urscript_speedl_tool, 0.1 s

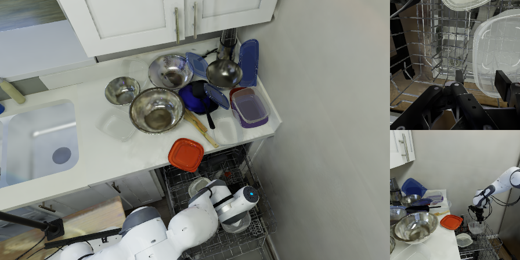R 170 1312 202, -18 98 -8, 93 19 32, 44. Camera 1187, 1 89 46, 100 -1 0

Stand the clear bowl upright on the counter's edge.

speedl(in_tool([-0.019, 0.038, 0.123, 0.16, -0.01, -0.24]), a=5)
rq_move(125)
